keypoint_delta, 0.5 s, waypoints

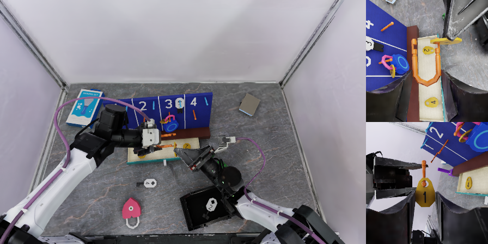R 0 674 245, -66 -6 75, 18 96 24, 33. L -74 668 276, 87 47 17, 6 23 -97, 46. Camera 877, 1 88 47, 100 -1 0

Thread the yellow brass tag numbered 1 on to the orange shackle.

R493499502503530506491466490 L501498500497487546503508456
